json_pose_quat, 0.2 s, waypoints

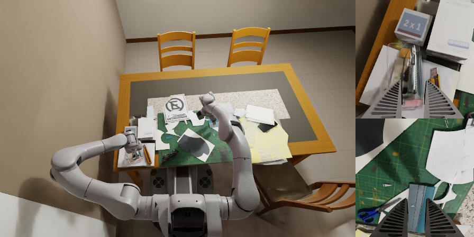R 656 -228 58, 10 -27 -96, 95 31 1, 40. L 421 322 80, 24 10 -96, 36 -93 0, 51. Camera -114 38 1359, 52 0 -85, 0 -100 0
{"right": {"position": [0.656, -0.228, 0.058], "rotation": [0.120, 0.584, 0.799, -0.080], "gripper": 0.040}, "left": {"position": [0.421, 0.322, 0.080], "rotation": [0.025, -0.975, -0.180, -0.130], "gripper": 0.051}}

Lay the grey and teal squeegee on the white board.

{"right": {"position": [0.657, -0.231, 0.054], "rotation": [0.121, 0.579, 0.802, -0.083], "gripper": 0.042}, "left": {"position": [0.420, 0.321, 0.079], "rotation": [0.026, -0.974, -0.184, -0.130], "gripper": 0.044}}
